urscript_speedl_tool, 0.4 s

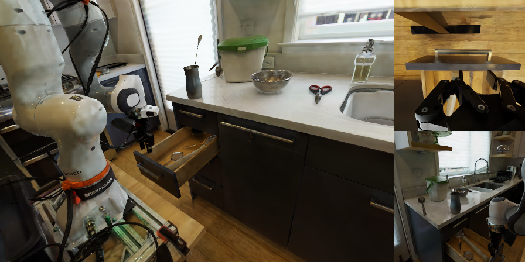R -306 499 742, -5 100 -6, -75 0 66, 52. Camera 369, -7 50 86, 99 13 0

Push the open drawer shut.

speedl(in_tool([0.083, -0.011, 0.044, 0.00, 0.07, 0.00]), a=5)
rq_move(106)
